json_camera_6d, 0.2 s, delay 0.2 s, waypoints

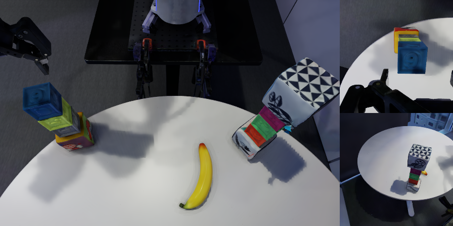R -268 -64 392, 0 46 89, 96 -25 13, 88. Camera 615, 0 -45 -89
{"arm": {"position": [-0.268, -0.064, 0.392], "rotation": [-0.279, -0.853, 0.440, 0.960, -0.246, 0.132], "gripper": 0.088}}

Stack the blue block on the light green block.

{"arm": {"position": [-0.271, -0.060, 0.392], "rotation": [-0.277, -0.858, 0.432, 0.961, -0.246, 0.127], "gripper": 0.088}}
